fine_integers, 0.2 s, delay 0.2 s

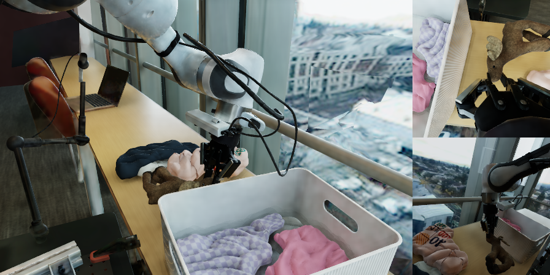R 576 224 102, -32 -5 -95, -24 97 3, 32. Camera 295 -420 527, 35 85 -39, 92 -38 0
57583,22427,10178,3416,-27889,141,3246

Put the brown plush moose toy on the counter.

57890,22186,5798,3250,-28080,43,15
